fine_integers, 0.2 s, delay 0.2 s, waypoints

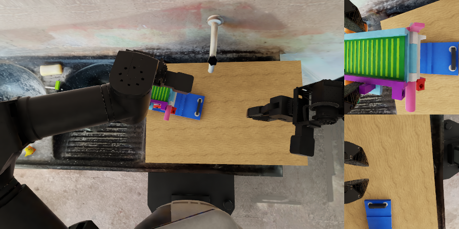R 361 -213 161, -5 41 -91, 18 90 39, 23. L 453 149 202, 3 18 -98, -98 22 1, 87. Camera 281 -5 890, 12 9 -99, 1 -100 -9
36062,-21294,16056,-2627,-29815,-6298,2348,45258,14941,20213,-18760,23414,1797,8746

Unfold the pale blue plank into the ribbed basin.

36019,-21327,16054,-2724,-29930,-6337,2426,45974,17352,21676,-18998,23438,1473,4716
